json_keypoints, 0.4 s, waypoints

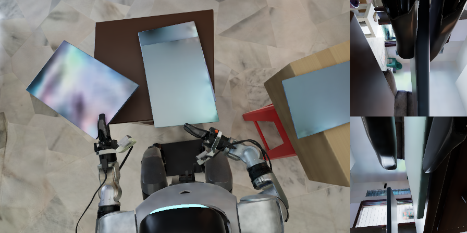R 212 -27 788, 53 85 0, 0 1 -100, 29. L 262 225 833, 100 6 -1, 1 1 100, 12. Camera 148 -16 1570, 13 3 -99, -12 -99 -5
{"right": {"points": [147.4, -128.8, 787.8, 211.7, -27.6, 812.9, 211.4, -27.2, 763.5]}, "left": {"points": [141.8, 217.9, 834.9, 261.9, 224.7, 849.3, 261.4, 224.3, 817.3]}}

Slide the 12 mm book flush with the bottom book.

{"right": {"points": [183.0, -102.5, 789.7, 272.9, -22.7, 814.0, 272.3, -22.7, 763.6]}, "left": {"points": [141.8, 217.9, 834.9, 261.8, 224.6, 843.3, 261.5, 224.4, 823.3]}}
